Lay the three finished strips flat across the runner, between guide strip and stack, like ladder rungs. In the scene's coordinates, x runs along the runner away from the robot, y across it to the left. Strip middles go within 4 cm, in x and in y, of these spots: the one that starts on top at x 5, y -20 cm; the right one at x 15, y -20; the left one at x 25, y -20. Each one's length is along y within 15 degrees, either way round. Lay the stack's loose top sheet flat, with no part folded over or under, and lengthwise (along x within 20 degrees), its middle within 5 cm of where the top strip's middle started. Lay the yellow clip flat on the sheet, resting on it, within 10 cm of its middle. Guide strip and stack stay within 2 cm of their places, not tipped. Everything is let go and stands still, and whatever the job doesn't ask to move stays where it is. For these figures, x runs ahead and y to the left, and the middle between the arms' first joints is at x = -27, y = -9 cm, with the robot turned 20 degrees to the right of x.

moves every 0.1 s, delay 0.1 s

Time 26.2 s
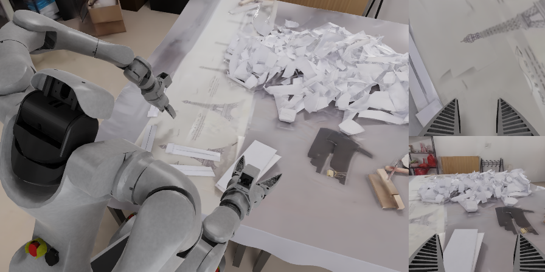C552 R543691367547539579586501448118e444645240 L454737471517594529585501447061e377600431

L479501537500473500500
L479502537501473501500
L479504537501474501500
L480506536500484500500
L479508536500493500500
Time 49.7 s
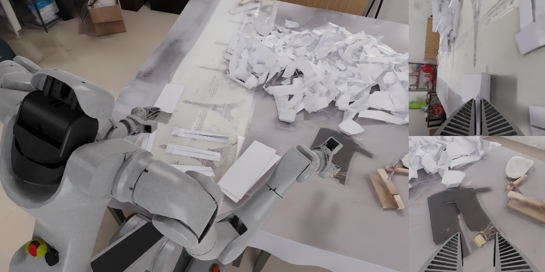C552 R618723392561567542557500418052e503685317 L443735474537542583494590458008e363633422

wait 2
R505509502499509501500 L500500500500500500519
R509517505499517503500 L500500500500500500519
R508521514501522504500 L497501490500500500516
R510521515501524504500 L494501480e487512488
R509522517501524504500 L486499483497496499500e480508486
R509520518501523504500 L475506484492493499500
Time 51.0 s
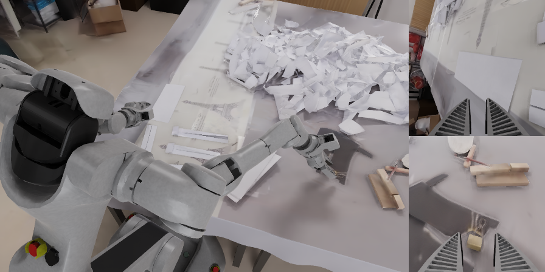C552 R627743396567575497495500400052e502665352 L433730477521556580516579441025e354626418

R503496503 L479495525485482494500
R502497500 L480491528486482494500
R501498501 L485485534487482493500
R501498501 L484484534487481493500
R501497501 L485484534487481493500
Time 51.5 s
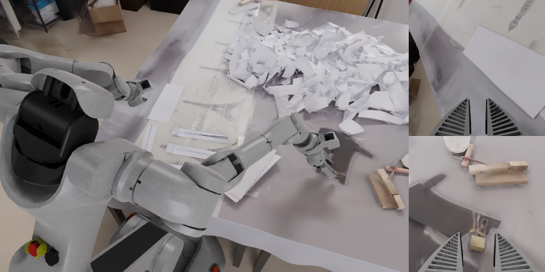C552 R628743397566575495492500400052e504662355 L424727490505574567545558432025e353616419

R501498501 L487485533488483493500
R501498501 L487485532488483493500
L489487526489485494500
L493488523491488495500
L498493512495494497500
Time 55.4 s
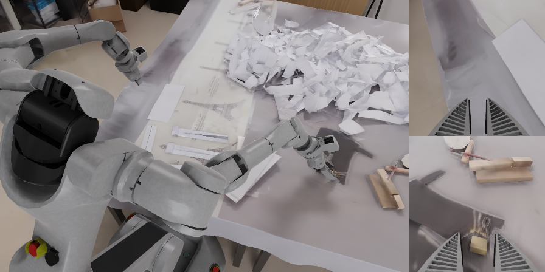C552 R630749397567574494492499400052e507661354 L416720505496588547572535440025e359610424

R500500500
hold
hold
R499502499
R499502499
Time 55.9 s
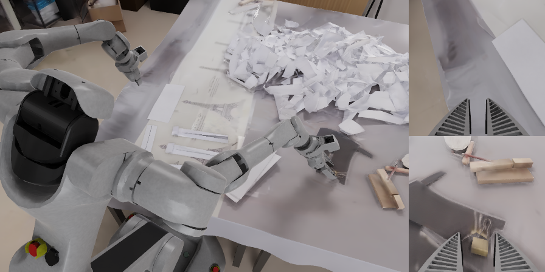C552 R631748398567574495492500400052e507661354 L416720505496588547572535440025e359610424

hold
hold
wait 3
R500500500500500499461
R500500500500500499461
R500500500500500499480
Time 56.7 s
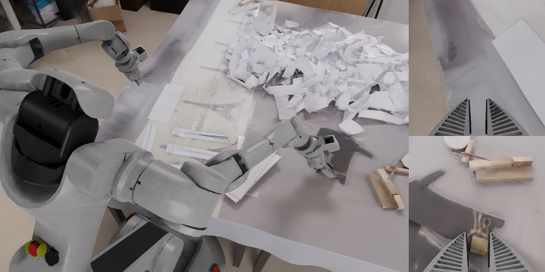C552 R630748398567574495492500400029e507661354 L416720505496588547572535440025e359610424

R500501499499500500489
R500501499499500500489
R500501500500500500489
R496488502500496500490
R492476504500493500490
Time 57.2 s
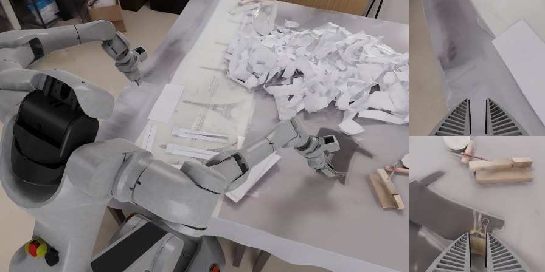C552 R631747398567574495493500400025e506662354 L416720505496588547572535440025e359610424

R479468511500489500490
R469467516500485501490
R457474521501481500490
R450481522500479500490
R444488522499478500490
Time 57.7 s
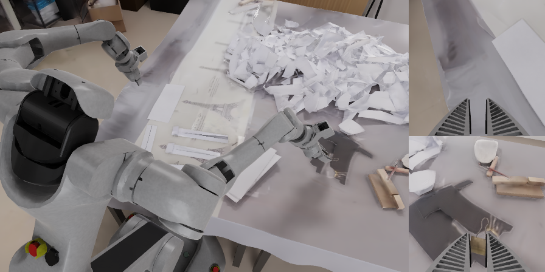C552 R618731405568572512517500401025e495669349 L416720505496588547572535440025e359610424

R445488522500478500490
R445492522500479500490e487523466
R445494522499480499490e492521467
R448498518498483499490
R447500520499485500490
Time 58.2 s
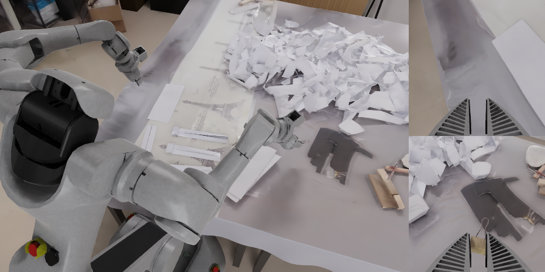C552 R591724419560571536551500414025e486678336 L416720505496588547572535440025e359610424

R445501524500485500490
R444503525500485500490
R444505525499486501490
R444505525499486501490
R443504527500485501490e501506486
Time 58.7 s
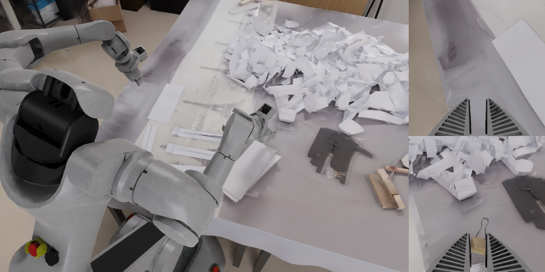C552 R564723431550571549571499430025e481681328 L416720505496588547572535440025e359610424

R444504526500485500490e505507486
R450504522499487499490
R448504524500487500490
R445504526500486500490
R446503527500485500490
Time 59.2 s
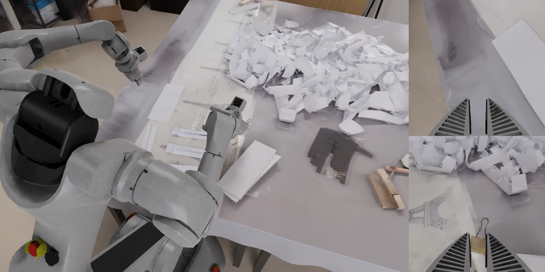C552 R536725444536572560586499450025e481683325 L416720505496588547572535440025e359610424

R446501528501485500490e511501502
R447501528501486500490
R451502526500487499490
R448502528501486500490
R446502528501486501490e515496512
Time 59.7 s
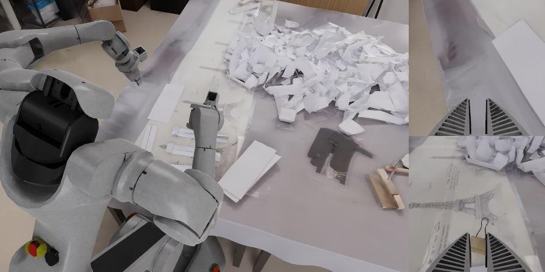C552 R508727456520572567596499473025e483683326 L416720505496588547572535440025e359610424

R447503527501486500490
R452502527501487499490
R450503528501486500490
R448503528501486500490
R449502529501486499490
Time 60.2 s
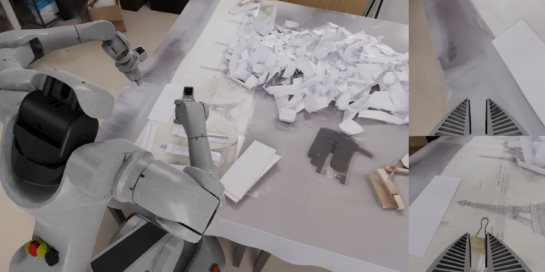C552 R480731468501572570600500498025e488680333 L416720505496588547572535440025e359610424

R449501529501487499490
R450501530501487499490
R456507528501489500490e500481527
R465513527501492500490
R477515521501496500490
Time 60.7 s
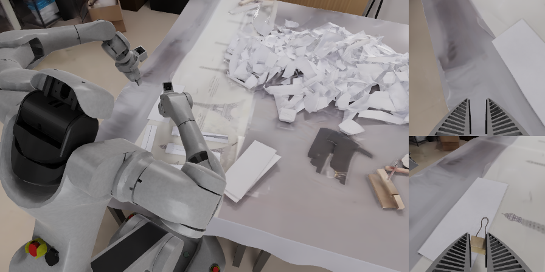C552 R455736480486572568598500520025e488673344 L416720505496588547572535440025e359610424

R484515517
R489513512
R492511509
R495507507
R496505506
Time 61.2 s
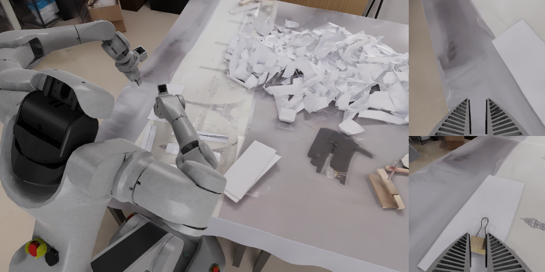C552 R449744485485572568598500522025e483668349 L416720505496588547572535440025e359610424

R497503505
R497502504
R498501502501499500523e504498503
R499500501500499500523e506499502
R503500501500500499517
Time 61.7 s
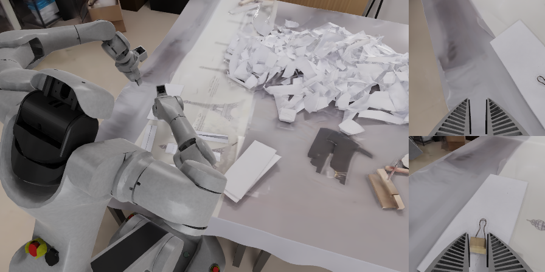C552 R447745487484571569597500523036e482666350 L416720505496588547572535440025e359610424

R503500501
hold
hold
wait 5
R501489494
R503478488
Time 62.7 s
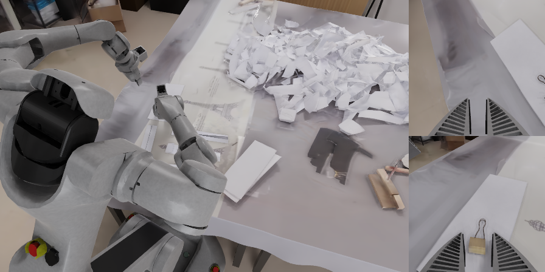C552 R448744487485571569597499523044e483667350 L416720505496588547572535440025e359610424

R505470477
R507466470
R507467467
R507471467
R506479472
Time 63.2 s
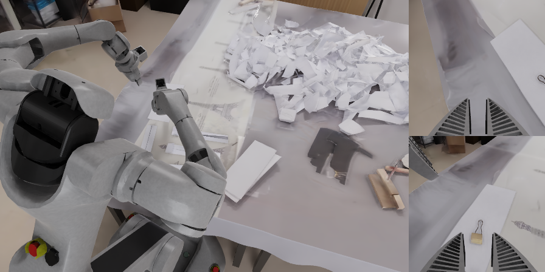C552 R450727476485571569597499523044e489673344 L416720505496588547572535440025e359610424

R504484477
R502492487
R501499494e506501498
R502502498e507500500
R503499502
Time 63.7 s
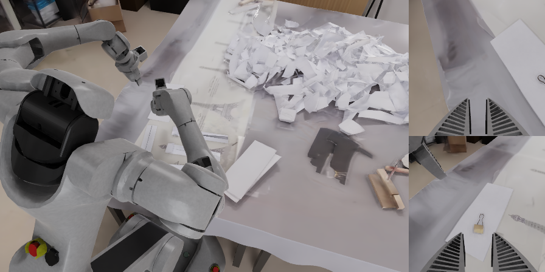C552 R451722468484571568597499523044e490676340 L416720505496588547572535440025e359610424

R501499501
hold
hold
hold
hold
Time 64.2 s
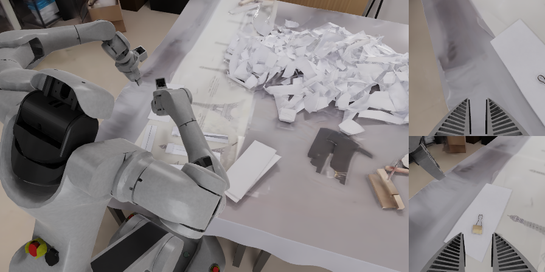C552 R451722469484571568597499523044e491676340 L416720505496588547572535440025e359610424

hold
hold
hold
hold
hold
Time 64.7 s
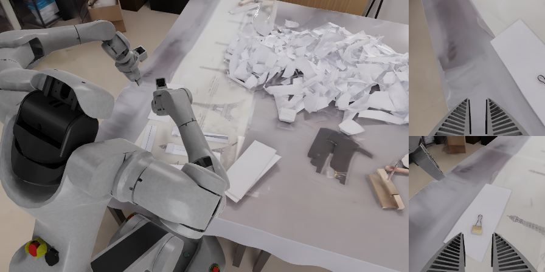C552 R452721469485571569597499523044e491676340 L416720505496588547572535440025e359610424

hold
hold
hold
hold
hold
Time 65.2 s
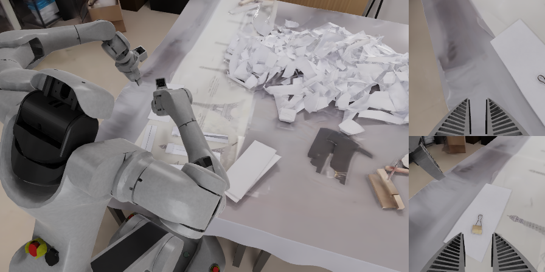C552 R452722469485571569597499523044e491676340 L416720505496588547572535440025e359610424

done
